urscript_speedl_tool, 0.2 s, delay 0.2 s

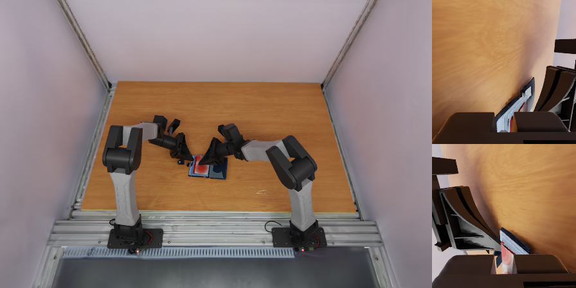R -57 915 436, -83 56 9, 55 83 -11, 0. L -103 934 464, 86 50 -7, 50 -86 -7, 0. Camera 947, 1 86 50, 100 -1 0

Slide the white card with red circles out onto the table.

speedl(in_tool([-0.004, 0.042, -0.052, 0.00, 0.00, 0.00]), a=5) # right
rq_move(203) # right
speedl(in_tool([0.000, 0.000, 0.000, 0.00, 0.00, 0.00]), a=5) # left
rq_move(255) # left
